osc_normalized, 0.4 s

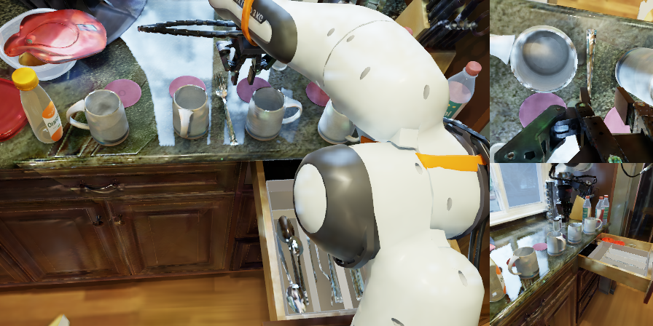R 653 182 364, -11 10 -99, -31 94 13, 32. Camera -27 197 1091, 54 -4 -84, 7 -99 9

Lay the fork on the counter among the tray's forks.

[0.096, 0.051, -0.127, 0.001, 0.005, 0.005, 0.28]
